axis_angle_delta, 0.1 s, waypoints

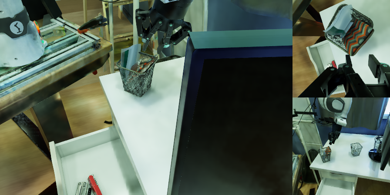R 385 185 190, -36 -5 -93, 68 68 -30, 35. Camera 717 -219 501, -48 55 -68, 75 66 0

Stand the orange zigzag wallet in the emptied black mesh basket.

position: 1.3 0.1 -0.6; rotation: -0.46 0.20 -0.86 28.4; gripper: 3.5
